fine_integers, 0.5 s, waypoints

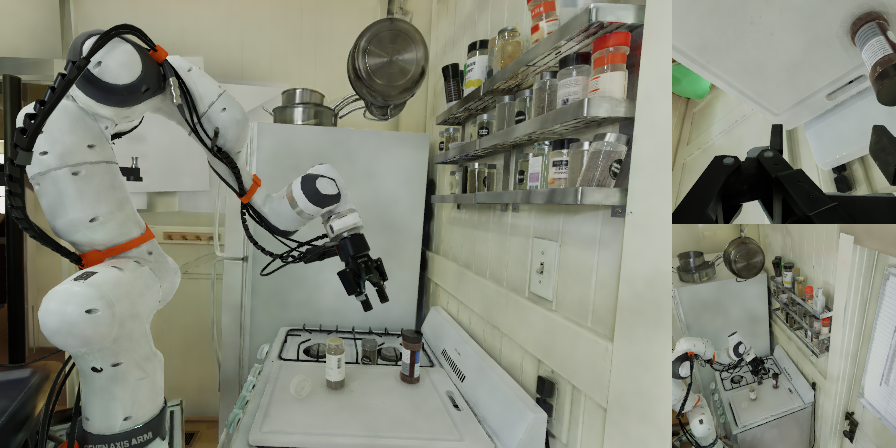R 480 16 241, 26 -42 -87, 91 40 8, 60. Camera 76 -599 473, 43 90 -8, 90 -43 5
48045,1572,24131,14786,22056,-2951,5983

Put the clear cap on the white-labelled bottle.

40589,66,23447,19827,24650,1340,6085
